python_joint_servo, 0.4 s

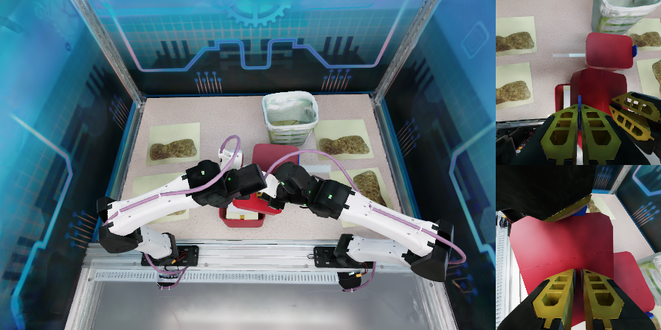R joints 61 62 57 -35 0 -18, 163 -17 234, 37 67 -65, 93 -28 23, 8. L joints -72 85 96 -85 -28 -66, 165 55 275, 53 -8 -84, -5 -100 7, 3. Camera -155 -9 975, 48 4 -88, 1 -100 -4
right.servo_j([1.059, 1.091, 0.996, -0.615, -0.008, -0.316])
right.gripper.move(0.008)
left.servo_j([-1.254, 1.481, 1.674, -1.476, -0.492, -1.161])
left.gripper.move(0.003)

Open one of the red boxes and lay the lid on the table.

right.servo_j([0.831, 1.227, 1.122, -0.882, 0.086, 0.083])
right.gripper.move(0.028)
left.servo_j([-1.038, 1.463, 1.751, -1.543, -0.422, -0.955])
left.gripper.move(0.000)
